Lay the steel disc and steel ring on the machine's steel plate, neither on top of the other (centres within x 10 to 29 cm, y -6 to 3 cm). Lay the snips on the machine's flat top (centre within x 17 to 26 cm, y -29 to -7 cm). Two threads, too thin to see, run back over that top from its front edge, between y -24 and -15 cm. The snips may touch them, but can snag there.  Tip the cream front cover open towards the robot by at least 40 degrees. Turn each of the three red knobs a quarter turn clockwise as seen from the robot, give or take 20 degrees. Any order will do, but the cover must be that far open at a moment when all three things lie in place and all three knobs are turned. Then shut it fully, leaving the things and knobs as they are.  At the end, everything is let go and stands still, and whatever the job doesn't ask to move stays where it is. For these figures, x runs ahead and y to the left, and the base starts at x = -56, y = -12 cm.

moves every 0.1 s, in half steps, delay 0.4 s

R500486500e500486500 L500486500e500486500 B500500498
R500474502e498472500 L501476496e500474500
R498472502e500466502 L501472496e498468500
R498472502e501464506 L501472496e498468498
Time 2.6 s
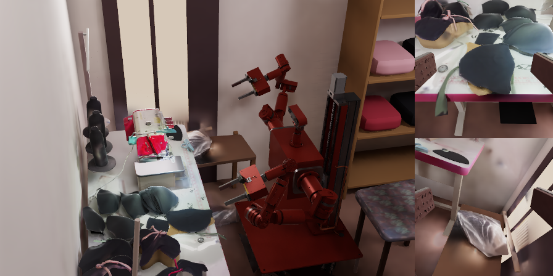C534 R546848892409535479468470590094e619867954 L521849667409537481480501598094e562876661 E500510

R499468504e499460506 L501468496e498464498
R499470504e501462506 L501470496e496466497
R498466502e501458506 L499468496e496464497
R498466502e499458506 L498468498e496464499
R500470502e501460506 L501470496e496466499
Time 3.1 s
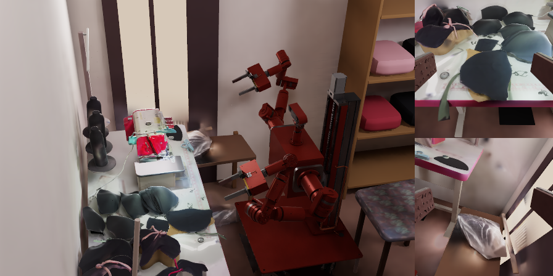C534 R546840892409535478467471590094e619861954 L521841668409536481480501598094e563869661 E500510

R500466502e503458507 L501468496e496464497
R500466502e501460506 L501468496e496464497
R498470502e500460508 L501470496e496466497
R498466502e500458508 L501470496e496464497
R499466504e501460506 L501470496e496464497
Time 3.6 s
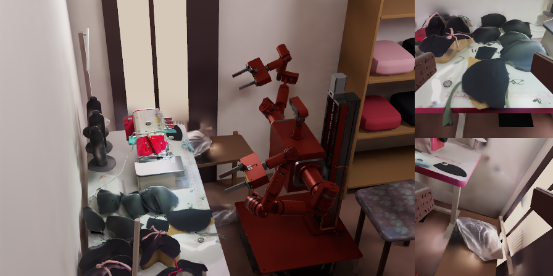C534 R546831892409535478468471590094e619852953 L521832668409536481480501598094e563860661 E500510

R499470504e500460508 L501470496e496466497
R500466502e500458508 L499468496e496462499
R500468502e501458506 L499468496e496464499
R498472502e500460508 L501470496e496464497
R498480502e500470508 L501482496e496476497
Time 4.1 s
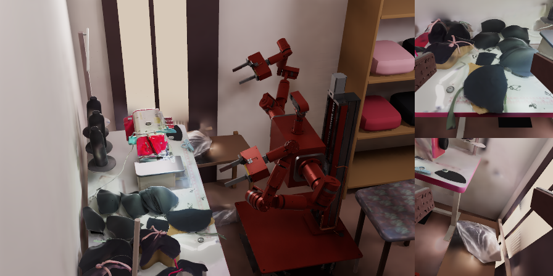C534 R546822892409535479468471590094e619844953 L521823668409536481481501598094e563852661 E500510

R500480502e501472506 L501484496e496478497
R500474502e501466506 L501476496e496472497
R499466504e501460506 L501468496e496464499
R497470504e500460508 L501470496e496466499
R498466502e500458508 L499468496e496464497
